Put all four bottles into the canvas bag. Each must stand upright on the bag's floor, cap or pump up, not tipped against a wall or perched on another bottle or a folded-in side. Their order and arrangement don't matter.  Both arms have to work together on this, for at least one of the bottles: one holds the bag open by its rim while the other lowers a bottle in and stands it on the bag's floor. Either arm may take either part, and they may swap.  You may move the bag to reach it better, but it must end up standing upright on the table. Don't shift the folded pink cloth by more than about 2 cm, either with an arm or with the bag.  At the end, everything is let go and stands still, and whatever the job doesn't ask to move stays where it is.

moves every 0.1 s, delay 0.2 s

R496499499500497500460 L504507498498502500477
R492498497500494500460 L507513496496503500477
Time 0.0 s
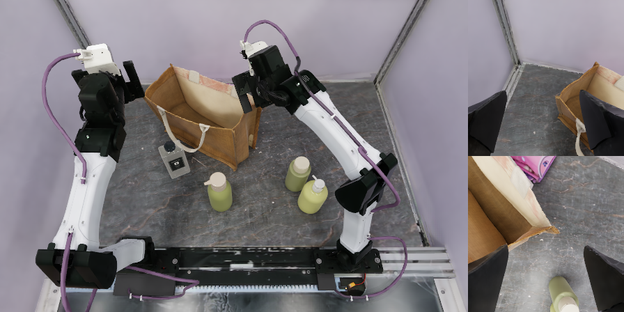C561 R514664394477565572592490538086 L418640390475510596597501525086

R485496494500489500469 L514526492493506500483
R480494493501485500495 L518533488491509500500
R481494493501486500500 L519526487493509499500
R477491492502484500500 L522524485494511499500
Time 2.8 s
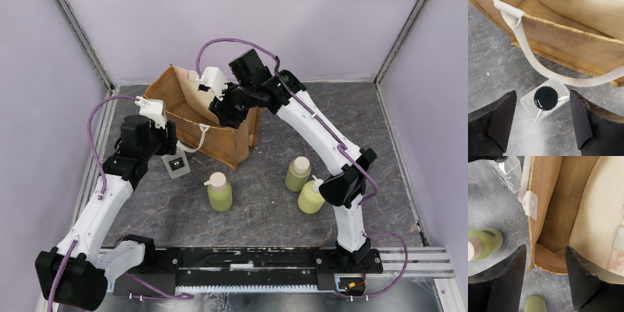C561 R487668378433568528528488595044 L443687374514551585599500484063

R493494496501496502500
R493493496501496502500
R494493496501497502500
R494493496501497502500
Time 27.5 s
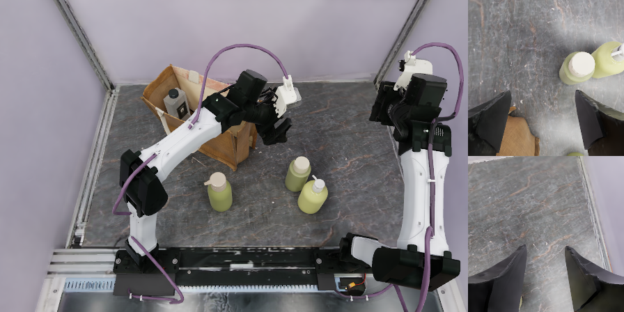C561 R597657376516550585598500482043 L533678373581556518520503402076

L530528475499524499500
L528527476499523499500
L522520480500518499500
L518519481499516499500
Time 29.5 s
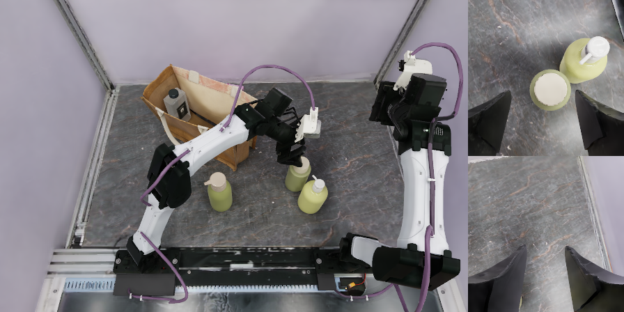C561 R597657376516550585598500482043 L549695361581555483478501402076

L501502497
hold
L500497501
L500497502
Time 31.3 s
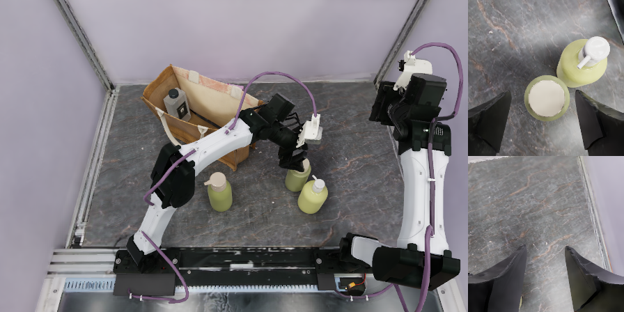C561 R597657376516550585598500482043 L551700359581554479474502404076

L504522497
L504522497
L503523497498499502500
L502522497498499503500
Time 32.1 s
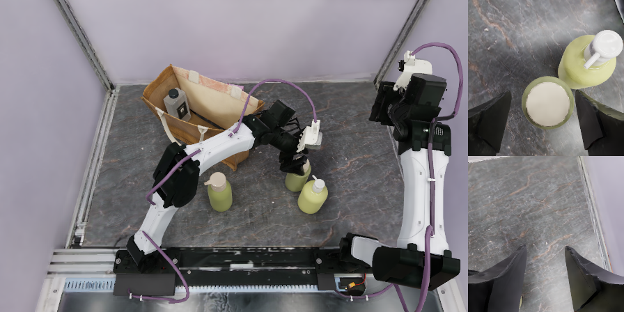C561 R597657376516550585598500482043 L552705359581554478473502404076

L501514496498499502500
L500512496498499502500
L501508498
L500504500
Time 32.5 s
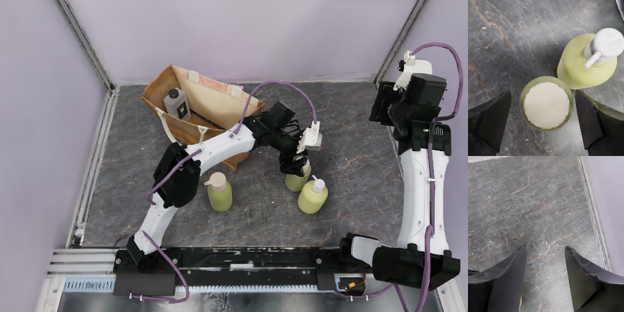C561 R597657376516550585598500482043 L552707358581554478473500404076

L500501502
L499500502
hold
hold
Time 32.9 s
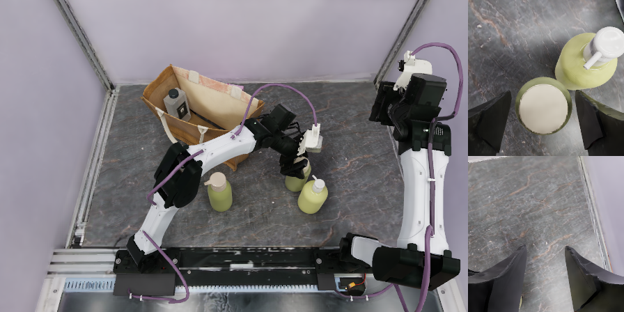C561 R597657376516550585598500482043 L553708358581554478474499403076

hold
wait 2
L499499500500500500460
L499499500501500500460
L499499500501500500460
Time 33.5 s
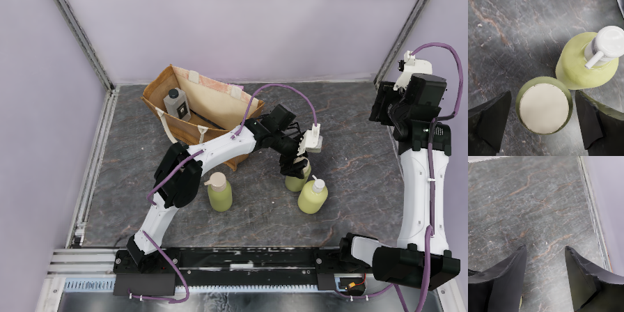C561 R597657376516550585598500482043 L553709358581555478474499403071

L498500501501500501460
L498500501501500501460
L498500501501500501460
L498490501
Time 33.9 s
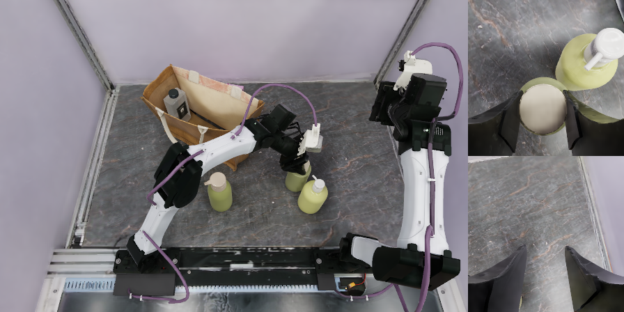C561 R597657376516550585598500482043 L553708358581554478474499403047

L498480501501499500490
L491464505502497500490
L484448508502495499490
L477430511502494497490
L482430507502496494490
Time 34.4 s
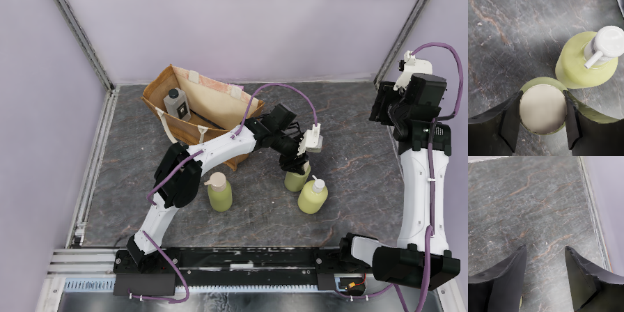C561 R597657376516550585598500482043 L552708358579557479475498403047

L479412511504495490490
L489414510507496487490
L498417507508498485490
L504425504508500484490
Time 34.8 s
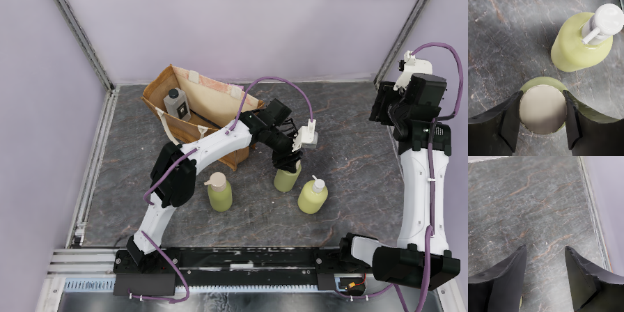C561 R597657376516550585598500482043 L544705360575563481481493402047

L497415505507498484490
L497421504507498485490
L498423504507498485490
L501426505508499484490
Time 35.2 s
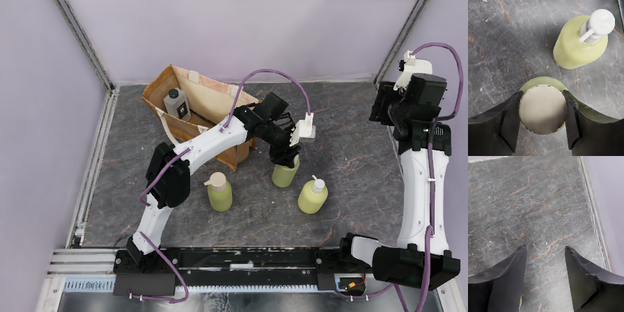C561 R597657376516550585598500482043 L542701360576562482482494402047

L495412507508498483490
L496417506508498483490
L497421506508498484490
L499429503508499484490
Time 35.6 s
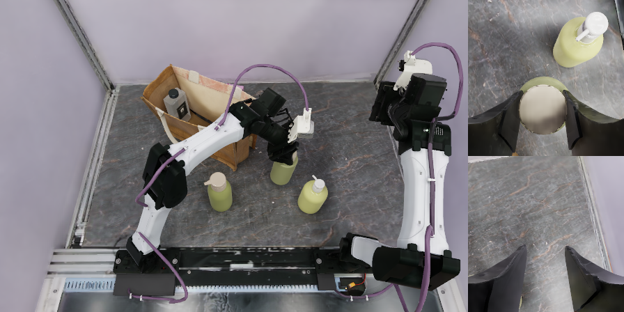C561 R597657376516550585598500482043 L540695361577562485485494401047

L492417503508498484490
L494421503508498484490
L495422503508499484490
L498427502509500483490
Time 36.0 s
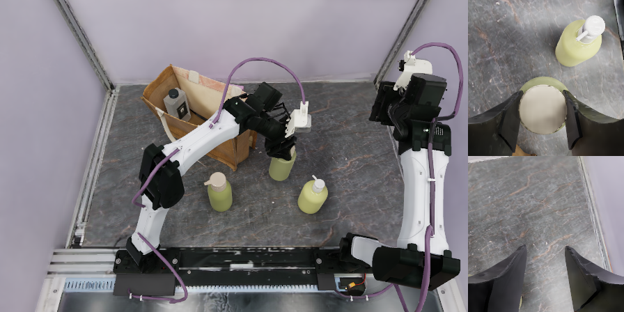C561 R597657376516550585598500482043 L538690362578561487487495401047

L491414503509498483490
L493419502509498484490
L494422502508499484490
L497429501509500484490
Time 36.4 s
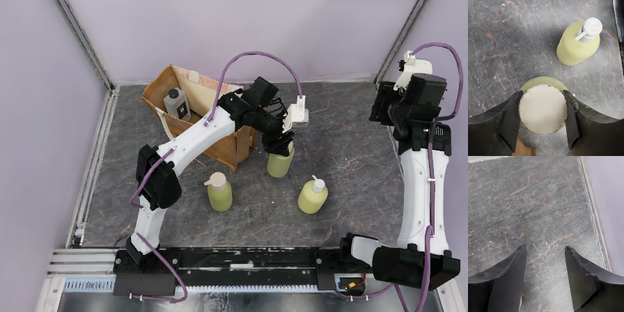C561 R597657376516550585598500482043 L536685363579561489489496401047

L489418501509498483490
L490422500509498484490
L491423500509498483490
L495427499510500483490
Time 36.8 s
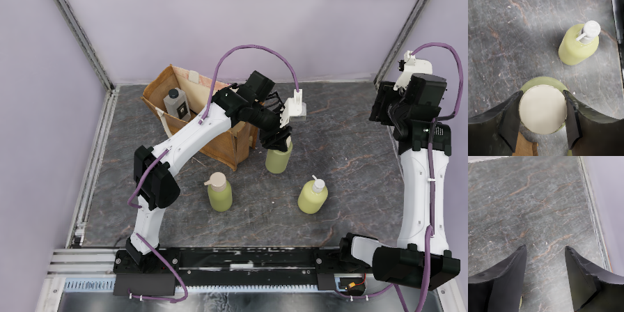C561 R597657376516550585598500482043 L534681364580560491492496400047

L488415499511498482490
L490421499510499483490
L491425499509499484490
L483412500511497482490
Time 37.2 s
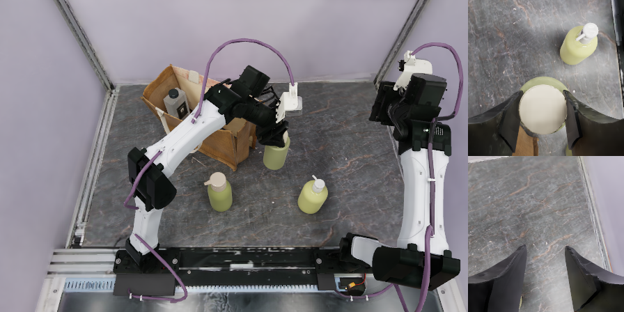C561 R597657376516550585598500482043 L531676365581558494494498400047

L486418498511498483490
L488424496510499484490
L481413497512498482490
L485421496511499483490
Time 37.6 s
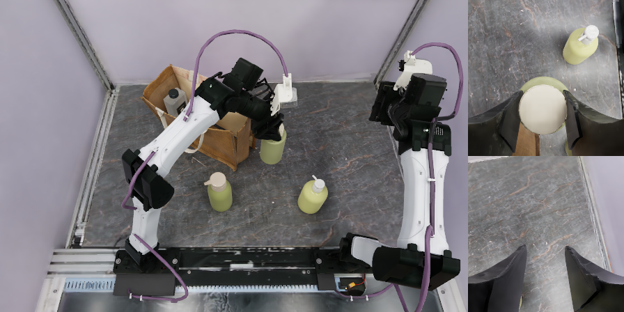C561 R597657376516550585598500482043 L528669367582557498498500400047

L488427496510499484490
L492433494510500484490
L497439491509502485490
L498442491509502485490
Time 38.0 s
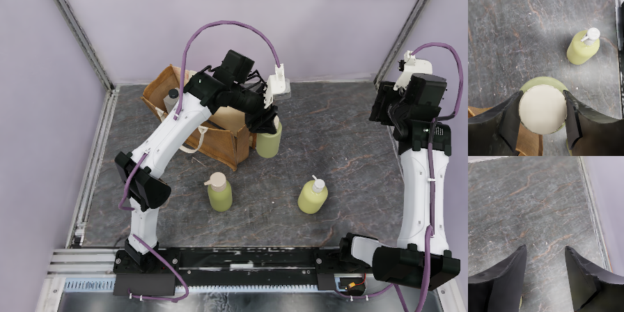C561 R597657376516550585598500482043 L525664368583555501501501400047

L498443491510502485490
L499445492510502486490
L500452494509503487490
L503468498507503491490
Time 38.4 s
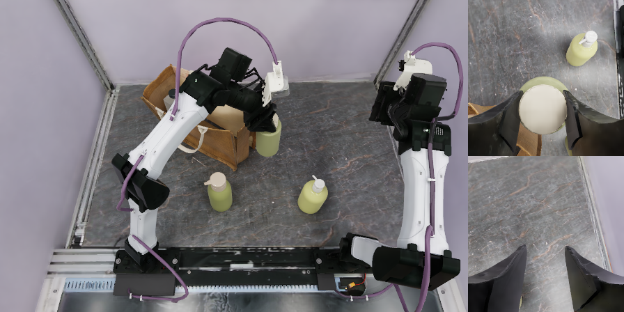C561 R597657376516550585598500482043 L523657366586551503502503400047

L505490503503502495490
L505511506
L504519507497499504490
L503521507497499504490
